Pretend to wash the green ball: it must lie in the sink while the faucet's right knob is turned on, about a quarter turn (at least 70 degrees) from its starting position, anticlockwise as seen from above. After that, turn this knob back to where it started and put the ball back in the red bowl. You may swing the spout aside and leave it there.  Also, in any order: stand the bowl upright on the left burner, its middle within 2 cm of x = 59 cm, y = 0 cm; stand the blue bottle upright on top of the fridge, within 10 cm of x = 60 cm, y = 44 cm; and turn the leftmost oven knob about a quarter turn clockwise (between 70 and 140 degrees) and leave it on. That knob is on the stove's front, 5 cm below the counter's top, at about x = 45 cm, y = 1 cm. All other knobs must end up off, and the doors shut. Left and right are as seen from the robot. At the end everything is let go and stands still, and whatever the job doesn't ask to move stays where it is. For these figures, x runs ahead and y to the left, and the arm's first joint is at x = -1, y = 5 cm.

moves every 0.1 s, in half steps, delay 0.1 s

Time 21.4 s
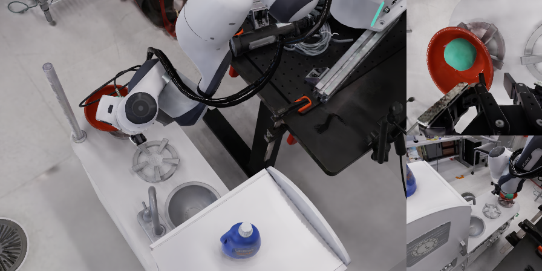C562 R448820428477589539549545425032e534673429

R479554506
R483536494
R487522489
R489516489
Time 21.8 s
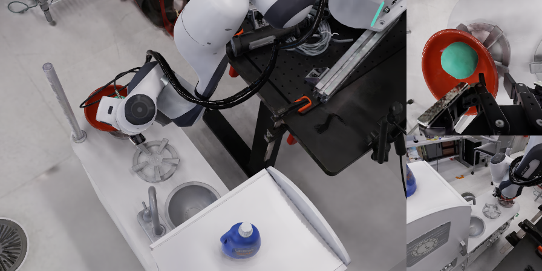C562 R447825430476589539549545426032e533679431

R491514491496500500468
R493516495496500500468
R496516496496500500470
R500514498496500500481
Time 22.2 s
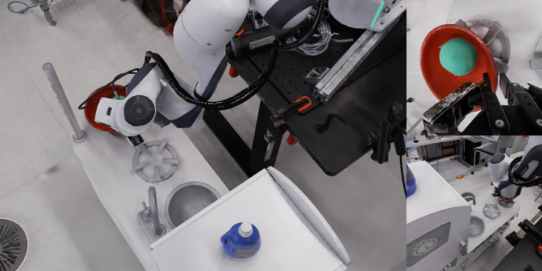C562 R445825429476589538549545425009e533680431

R500510496496500500491
R502506496498500500493
R502506496498500498493
R504506496498500498493
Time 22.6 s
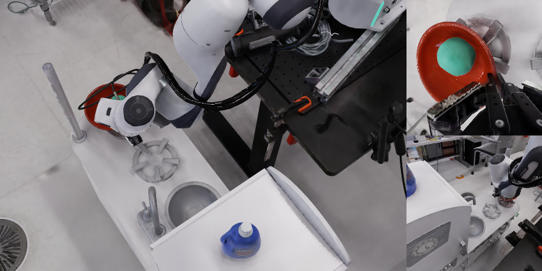C562 R445826429476589538549545425007e532681432

R504506496
R504506498
R504506498
R504506498
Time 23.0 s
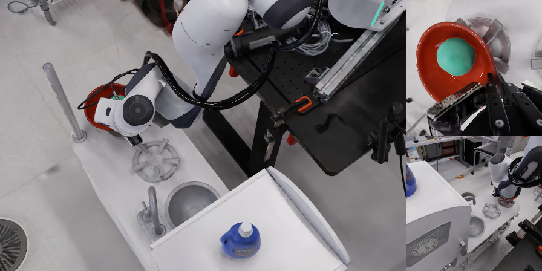C562 R445826429476590537549545425007e532680432

R504490498
R504474498
R504462498
R504450498
R506450499
R508454503
R513462505
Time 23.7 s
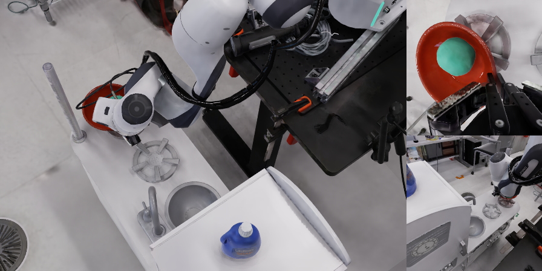C562 R444824428475590536549544425007e532679432

R513468505
R515470506
R513472507
R515480510
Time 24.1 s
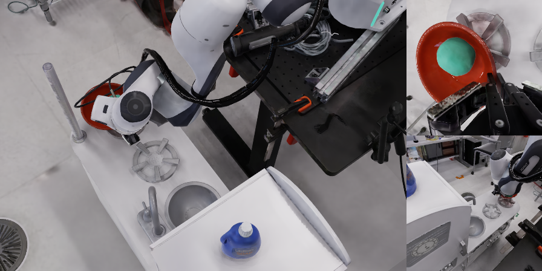C562 R443821427475590536549544425007e532677432

R517490512
R515502512
R511508511
R503508506
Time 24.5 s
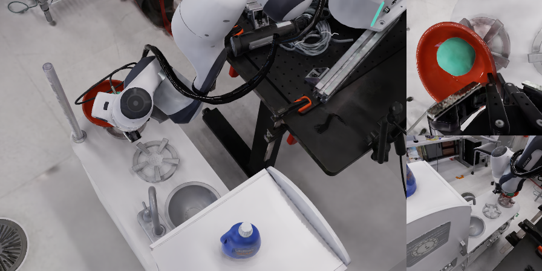C562 R446819429477590537550543425007e532673431

R496504502
R490502499
R490502499
R490502499
R490502499
R492502499
R492502499
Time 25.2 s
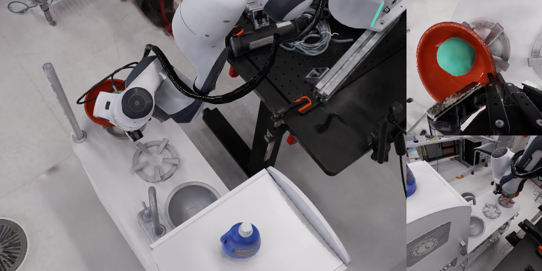C562 R446819429477590537550543425007e532673431

R494504499
R496506500
R498506500
R500506500
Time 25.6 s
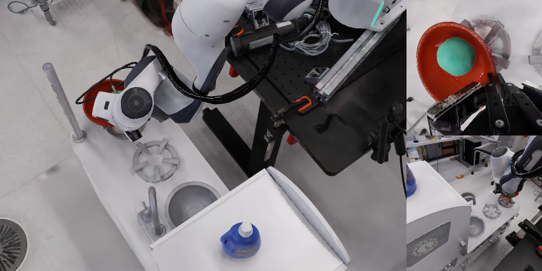C562 R445819429476590537550544425007e532673431

R500504500
hold
R507500493
R514498484
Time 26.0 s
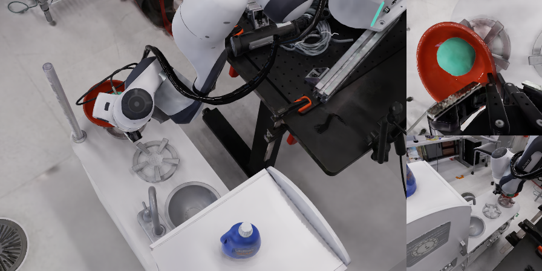C562 R445820429476590537550544425007e533674430

R535498458
R557498435500504502493
R583498414
R600498402502506500493
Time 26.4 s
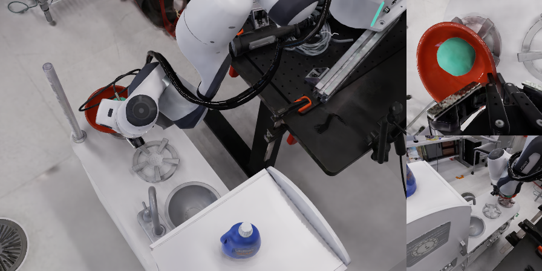C562 R450820420475590536550544425007e536674427

R609494401502508498493
R612490403502508498493
R608486407502510496493
R609484413502512496493
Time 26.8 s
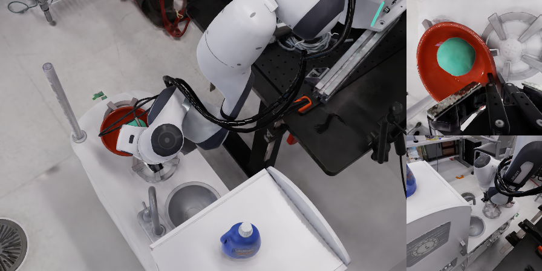C562 R463822403473589536549545425007e543674418

R596488427501512494493
R586492440501512494493
R560504465501510494493
R541516485501510494493
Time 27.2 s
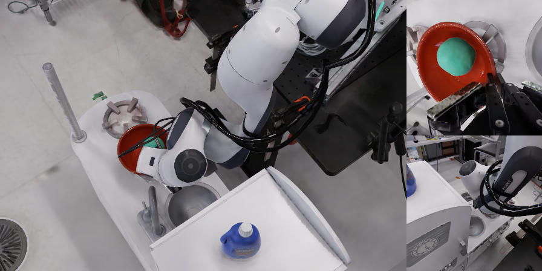C562 R475823391474589537548545425007e549674413

R522520498499508494493
R515526504500508496493
R512522503500508496493
R510516501500508496493
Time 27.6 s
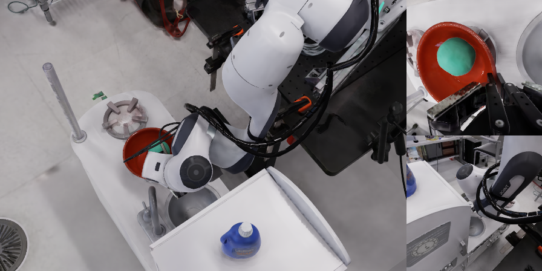C562 R476825391474589537548545425007e550675412

R510508499500508496493
R510504499500508496493
R510504501500508496493
R512504503500508496493
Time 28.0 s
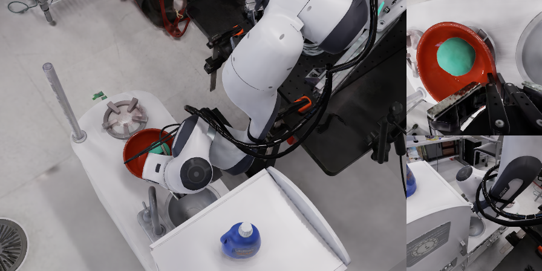C562 R476826391475589538547545425007e550677412

R510504501500506496525
R510504501500504496525
R508502501500502496524
R504502500500500498514
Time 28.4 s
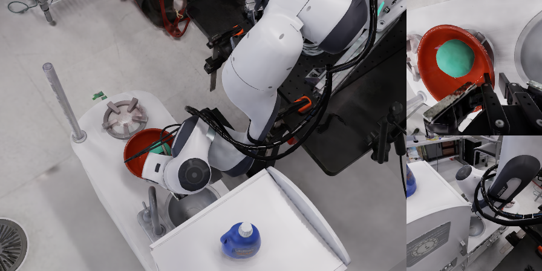C562 R477826391477590538546545423027e550677413

R500500500500498498505
hold
hold
hold
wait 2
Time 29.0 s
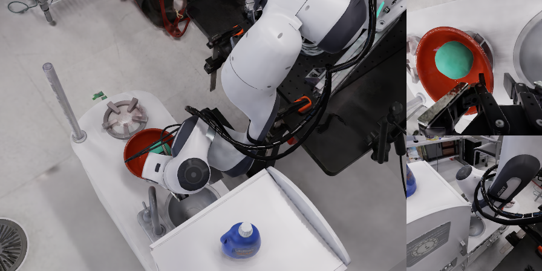C562 R477826391477590538546544423032e550677413

hold
hold
hold
hold
